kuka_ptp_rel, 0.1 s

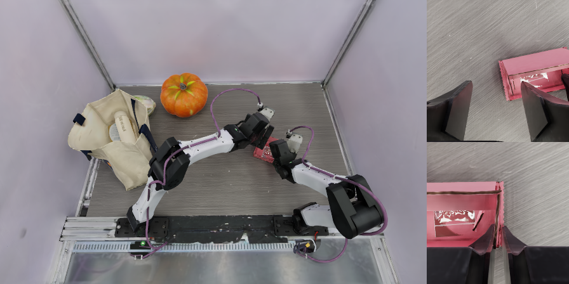R joints 22 74 25 -5 32 36, 274 -275 30, 66 -31 -68, -42 -91 1, 8. L joints -56 126 103 -18 -15 -14, 351 -158 108, 61 -45 -65, -59 -81 1, 65. Camera -168 12 962, 50 1 -87, -1 -100 -2

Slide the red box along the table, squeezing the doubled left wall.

R: PTP_REL {A1 -2.85, A2 -0.74, A3 -0.69, A4 1.17, A5 -2.85, A6 -3.29}
R: GRIP(5.8)
L: PTP_REL {A1 -0.74, A2 2.09, A3 3.30, A4 -2.32, A5 -1.17, A6 -2.05}
L: GRIP(64.7)
